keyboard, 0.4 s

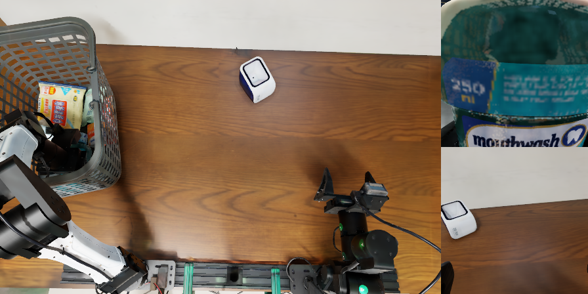R 313 630 165, 9 9 99, 100 3 -9, 97. L -416 770 217, 1 100 -2, 100 -1 -1, 67. Camera 819, 1 94 35, 100 -1 0

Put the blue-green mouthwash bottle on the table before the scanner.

L> d17 r91 w10 i4 x6
